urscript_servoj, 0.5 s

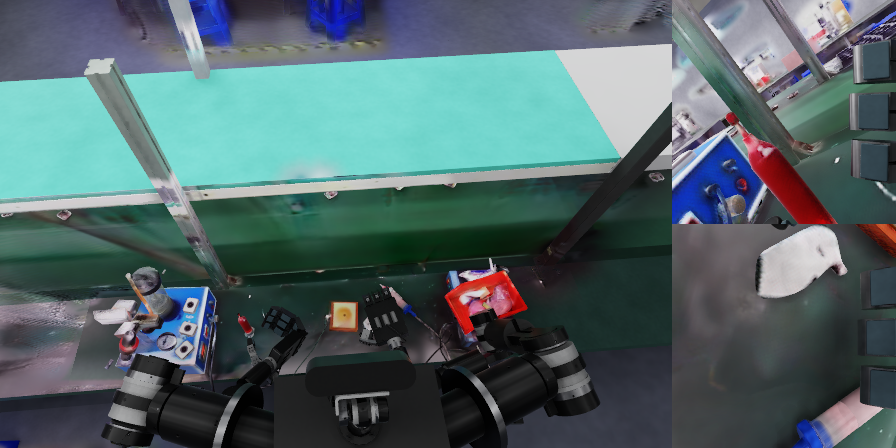R joints -74 74 -1 -98 -70 96 78, 308 -108 42, 2 -9 -100, -90 44 -6, 59, tips -112 -59 135, -120 -125 136, -95 -145 137, -71 -163 129. L joints 85 55 -5 -121 38 76 26, 293 270 89, 63 78 -1, 78 -63 0, 56, tips -111 61 134, -117 124 136, -93 143 134, -69 162 127. Camera -154 39 1380, 55 -3 -84, -8 -100 -1
servoj([-1.2953, 1.2994, -0.0180, -1.7154, -1.2173, 1.6725, 1.3621]) # right
rq_move(124) # right
set_thumb([-0.112, -0.059, 0.135]) # right
set_index([-0.120, -0.125, 0.136]) # right
set_middle([-0.095, -0.145, 0.137]) # right
set_ring([-0.071, -0.163, 0.129]) # right
servoj([1.4783, 0.9672, -0.0931, -2.1178, 0.6658, 1.3203, 0.4488]) # left
rq_move(131) # left
set_thumb([-0.111, 0.061, 0.134]) # left
set_index([-0.117, 0.124, 0.136]) # left
set_middle([-0.093, 0.143, 0.134]) # left
set_ring([-0.069, 0.162, 0.127]) # left

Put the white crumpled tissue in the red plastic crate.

servoj([-1.3621, 1.5963, 0.1310, -1.4139, -1.3099, 1.8584, 1.3499]) # right
rq_move(127) # right
set_middle([-0.095, -0.144, 0.137]) # right
set_ring([-0.070, -0.162, 0.129]) # right
rq_move(133) # left
